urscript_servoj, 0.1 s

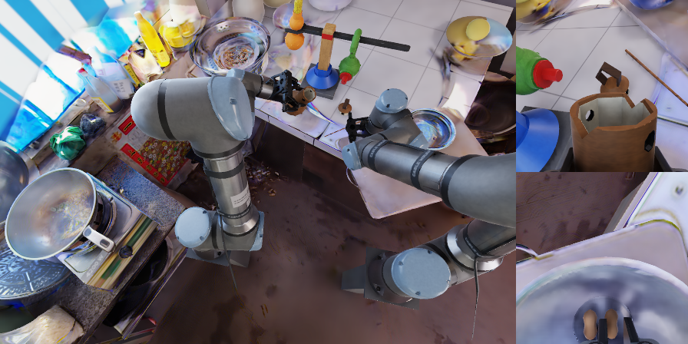R joints -58 -100 -130 -37 88 -69, 452 -193 43, 7 1 -100, 98 19 7, 16. L joints -80 -110 -123 -16 40 90, 584 67 141, 35 -72 -60, -92 -15 -36, 58. Camera -108 3 973, 38 19 -91, 21 -97 -11
servoj([-1.0053, -1.7408, -2.2645, -0.6390, 1.5387, -1.2027]) # right
rq_move(207) # right
servoj([-1.3991, -1.9244, -2.1528, -0.2805, 0.7000, 1.5763]) # left
rq_move(85) # left

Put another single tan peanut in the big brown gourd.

servoj([-1.0054, -1.7457, -2.2672, -0.6312, 1.5388, -1.2036]) # right
rq_move(209) # right
rq_move(203) # left
